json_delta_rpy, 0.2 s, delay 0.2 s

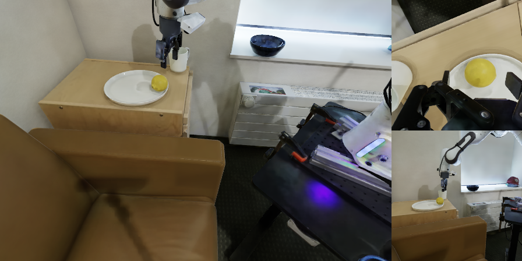R 672 215 320, 5 4 -100, -40 92 2, 85. Camera 90 630 662, 50 -51 -70, -67 -74 6

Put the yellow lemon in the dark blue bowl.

{"arm": {"position": {"x": 4.0, "y": 6.7, "z": 0.8}, "rotation": {"roll": -0.4, "pitch": 0.3, "yaw": -0.8}}}
